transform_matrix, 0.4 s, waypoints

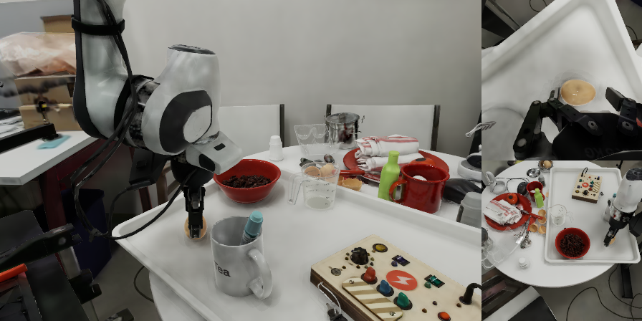R 435 139 31, 0 21 -98, 52 84 18, 79. Camera 159 -364 396, 58 72 -39, 76 -65 -6
matrix: -0.855 0.519 0.002 0.435 0.507 0.836 0.210 0.139 0.108 0.181 -0.978 0.031; gripper: 0.079

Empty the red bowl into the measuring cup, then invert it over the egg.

matrix: -0.854 0.520 -0.001 0.434 0.508 0.836 0.205 0.138 0.107 0.175 -0.979 0.033
